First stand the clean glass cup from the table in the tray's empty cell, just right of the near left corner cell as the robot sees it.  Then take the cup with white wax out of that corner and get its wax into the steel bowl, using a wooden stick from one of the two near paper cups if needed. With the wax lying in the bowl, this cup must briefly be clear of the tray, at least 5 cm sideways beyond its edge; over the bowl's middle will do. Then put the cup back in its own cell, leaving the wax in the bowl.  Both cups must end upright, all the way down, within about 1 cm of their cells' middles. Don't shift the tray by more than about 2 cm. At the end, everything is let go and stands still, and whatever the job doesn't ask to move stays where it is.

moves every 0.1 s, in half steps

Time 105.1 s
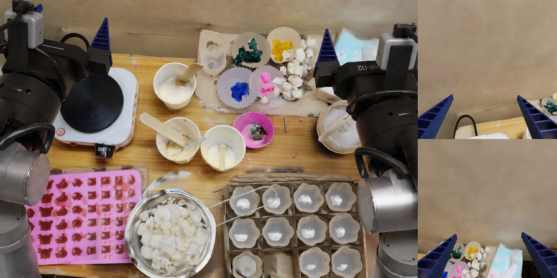C575 R558668337493526596600499507103e566690224 L449671345521529593598500478103e428692232

R492510497491504505494
R483518494479508510494
R471520495473508513488e512476549
R471522493472510515490e520468554
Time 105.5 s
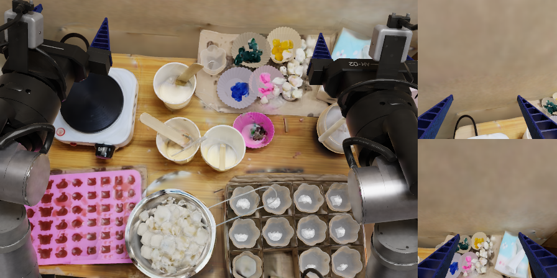C575 R554673336496541591600509500092e565687231 L449671345521529593598500478103e428692232

R473526493469510514487
R471524493467510514491
R469524493468510516487e502462556
R469524493470512516490e512460549
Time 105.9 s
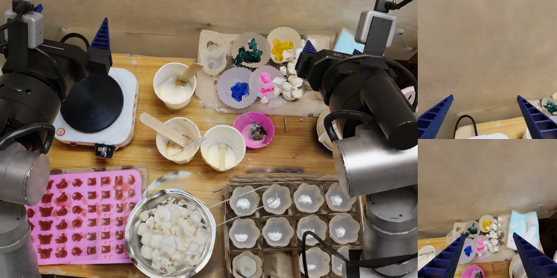C575 R548678334497561579597520488075e565680242 L449671345521529593598500478103e428692232

R477528493469512512486
R471528491467510514491
R471528491468510518487e531448539
R473526493468510516491e556436536
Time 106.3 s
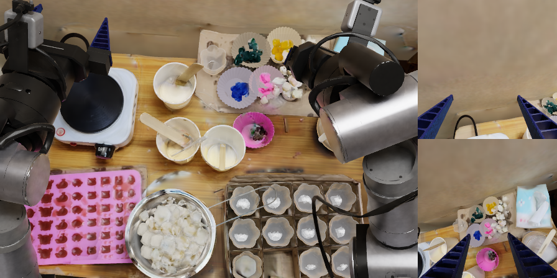C575 R542684331494578562593528475058e566671250 L449671345521529593598500478103e428692232

R481528494469512512487
R471530495469512514491
R464536500470516518488
R460540507472518517491
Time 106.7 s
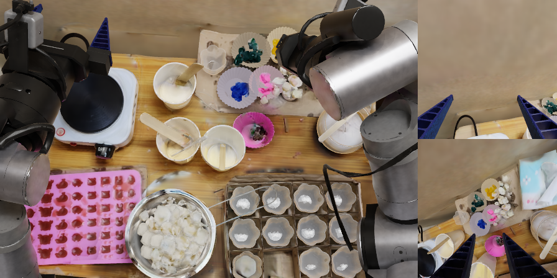C575 R535691331490589545586531458042e567663257 L449671345521529593598500478103e428692232

R451544510476518519489e484476520
R449544516480520520493e490476517
R473532511487514510500
R467532512489514511494
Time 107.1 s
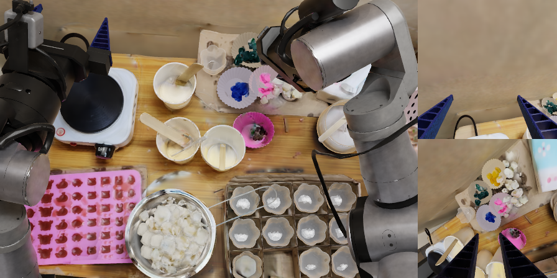C575 R526699334484592535575534444033e563660260 L449671345521529593598500478103e428692232

R454538519488518516494
R457538515487516514500e485484512
R462536518491516511495e489486509
R470540520493516509495
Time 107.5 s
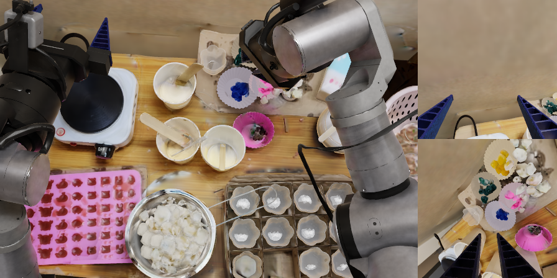C575 R517707338478593530564537433025e558658262 L449671345521529593598500478103e428692232

R467540514493514509500
R475530513495512507500
R481522510498508504500
R487520510500506504500
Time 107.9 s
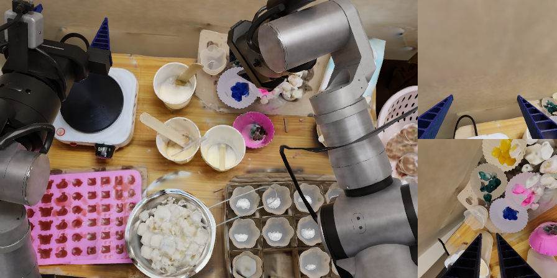C575 R512712340476592530557538427024e554658262 L449671345521529593598500478103e428692232

R491520507500506502500e502498502
R494520505e506496501
R499514506500502498500
R496512504500504500500
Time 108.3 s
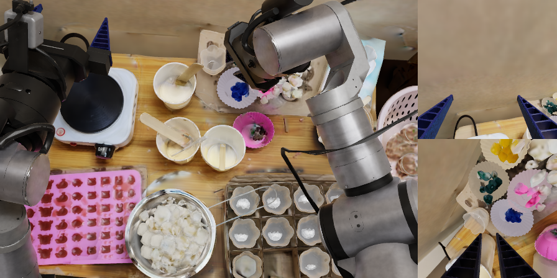C575 R511716341477592530554538425024e554657263 L449671345521529593598500478103e428692232

R493512505
R492514503500504502500
R496510502
R500504500
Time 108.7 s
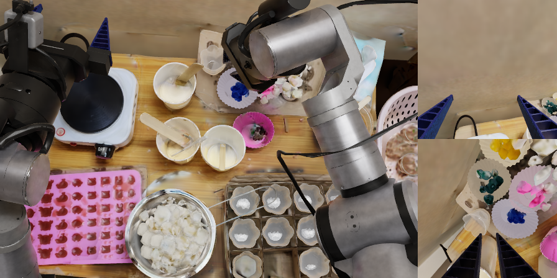C575 R510718342476592531552539424024e553658263 L449671345521529593598500478103e428692232

hold
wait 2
R496506502
R493510505
R490508503
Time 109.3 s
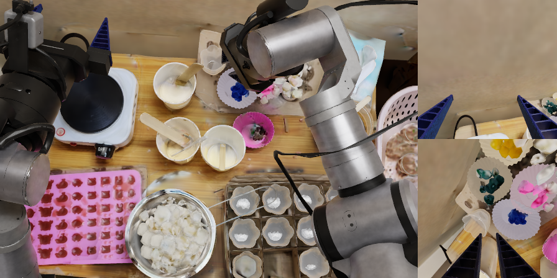C575 R509719342476592531552539424024e552657263 L449671345521529593598500478103e428692232

R490508503
R491510505
R493508505502500498500
R494508505
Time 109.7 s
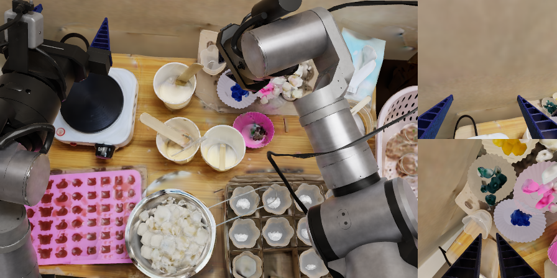C575 R508721343477592531552539424024e550657263 L449671345521529593598500478103e428692232

R493512505e501490506
R494512505e501486506
R503512506
R498512504
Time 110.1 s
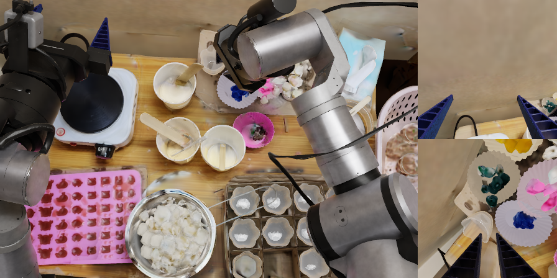C575 R507723344477592532552539424024e549655264 L449671345521529593598500478103e428692232

R494512503
R494510505
R496512504
R496510504
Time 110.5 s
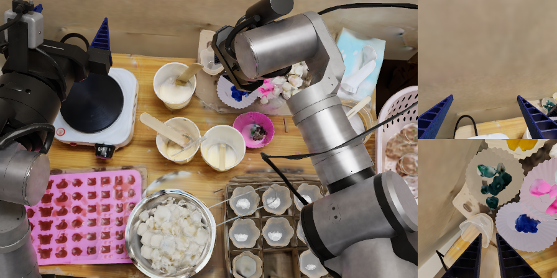C575 R506726345477592532553539424024e547655264 L449671345521529593598500478103e428692232

R498506502
hold
hold
hold
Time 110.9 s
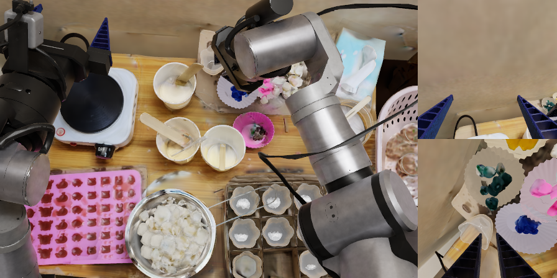C575 R506726345477592532553539424024e547654264 L449671345521529593598500478103e428692232

R498498500500500500486
R498498500500500500486
R498500500500500500489
hold
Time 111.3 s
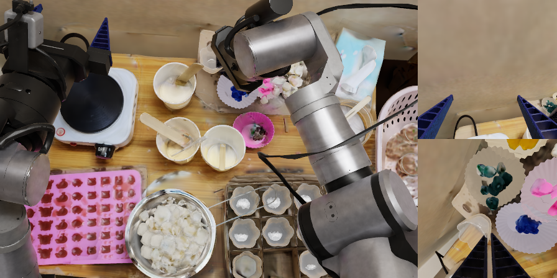C575 R506726345477592532553539424007e547654264 L449671345521529593598500478103e428692232

R500498500500500500492
R500498500500500500494
hold
hold
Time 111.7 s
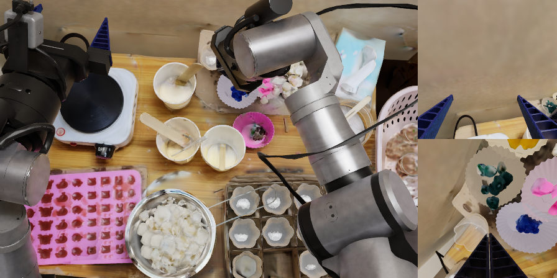C575 R506726345477592532553539424003e547654264 L449671345521529593598500478103e428692232

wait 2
R507470493
R512440484
R523424471502490498497
R531422456502482498497
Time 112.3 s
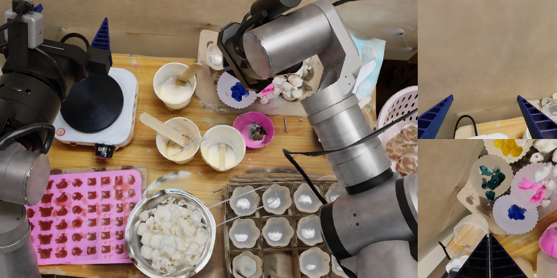C575 R510714340477593530556538426003e555655263 L449671345521529593598500478103e428692232

R542424449502476496497
R545428440500470496497
R538446441499470494497
R532462446501472494497
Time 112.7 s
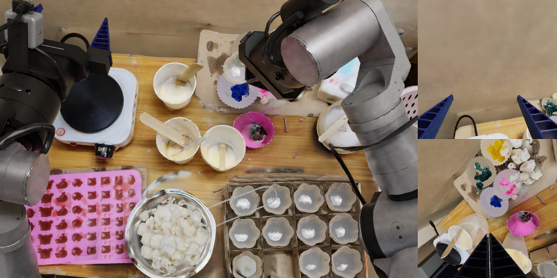C575 R518701327475594524572535440003e568655261 L449671345521529593598500478103e428692232

R519476458500478496497e545484491
R519488456500476496497e547482491
R520496443501468492497
R519502435499466492497
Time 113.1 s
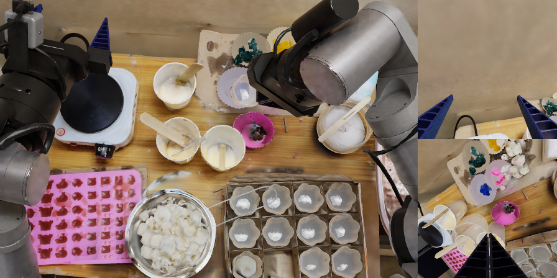C575 R522698316474595519584532456003e577653258 L449671345521529593598500478103e428692232

R515504436499466492497
R517504436499466492497e545480485
R517504434499464492497e549470484
R519504437499464490497
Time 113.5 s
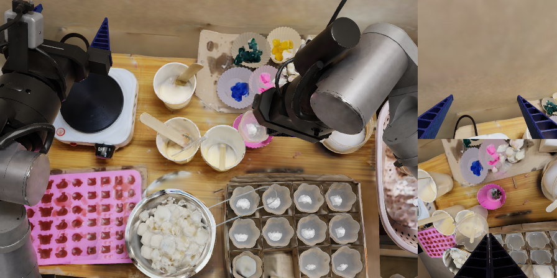C575 R525698304476596512593527476003e584650255 L449671345521529593598500478103e428692232

R513502436499464492497
R517504436499466494497
R517504436499466494497e536470484
R517502436499464492497e537460486
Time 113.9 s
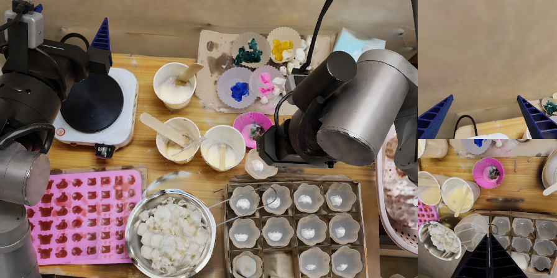C575 R529699289479598504598521505003e591647252 L449671345521529593598500478103e428692232

R519502437499464490497
R515502436499464492497
R517502434499466492497
R515504434497466492497e525464487
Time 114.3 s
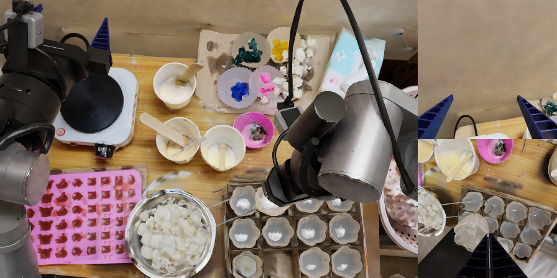C575 R532699275484599498594516530003e595643249 L449671345521529593598500478103e428692232

R515504434497464492497e525454489
R519502437499464492497
R515502436499464494497
R513514442499470494497
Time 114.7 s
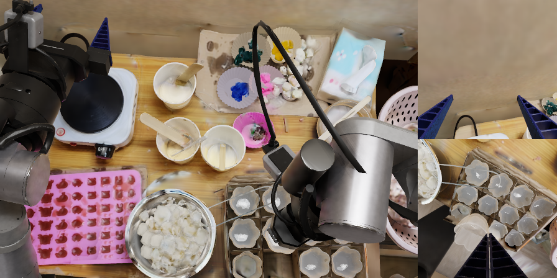C575 R535700262490599494584511553003e598638248 L449671345521529593598500478103e428692232

R511524452499476494497e511478493
R510524463500482496497e509472495
R508514479500488498497
R503518490
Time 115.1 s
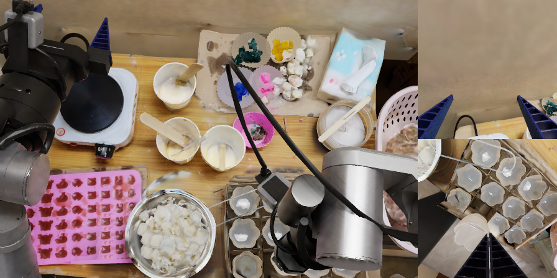C575 R537704255494600493578509562003e600635247 L449671345521529593598500478103e428692232

R500522496
R499522494e500492500
R497518494e500486502
R502514498
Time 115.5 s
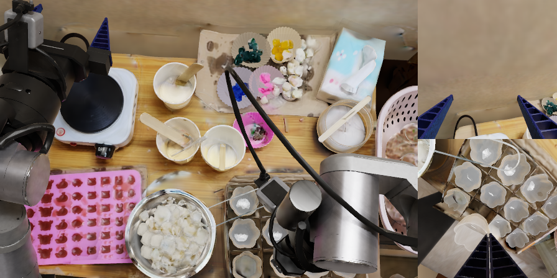C575 R537708255494600493578510562003e600634246 L449671345521529593598500478103e428692232

R500514498
R500514498500498500497
R498514496
R498508496
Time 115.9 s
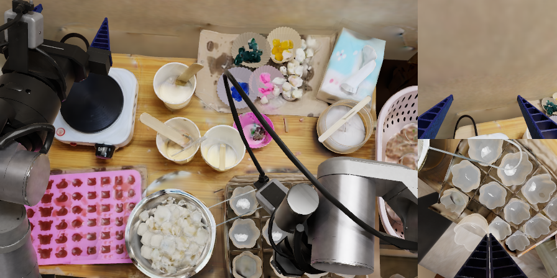C575 R537710254494600493577509563003e600635246 L449671345521529593598500478103e428692232

R498504498
hold
hold
R496506498
R496512496
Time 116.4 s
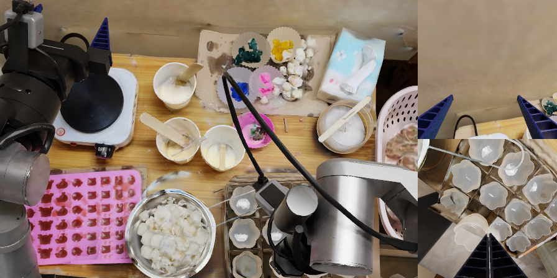C575 R537711254494600493577509563003e600636246 L449671345521529593598500478103e428692232

R496514496
R496514496
R496514496
R496512496
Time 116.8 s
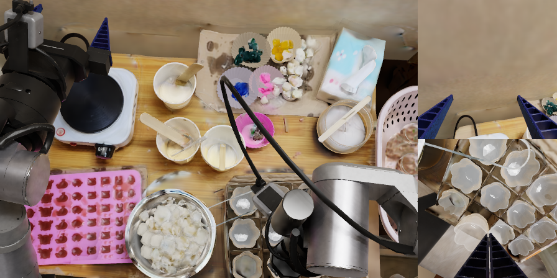C575 R537713253494600493577509563003e600638246 L449671345521529593598500478103e428692232

R496512496
R498514498
R498514498
R498514500e496498504
